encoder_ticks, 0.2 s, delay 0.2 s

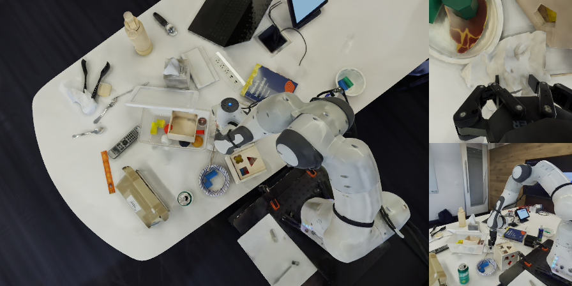R joints -7 53 10 -115 -2 164 -28, 533 66 36, -8 14 -99, -45 88 16, 60. Camera 354 265 1296, 14 -12 -98, -64 -77 0
1963,2653,2166,740,2029,3912,1734,60

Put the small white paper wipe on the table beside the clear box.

1951,2563,2180,687,2035,3873,1735,61
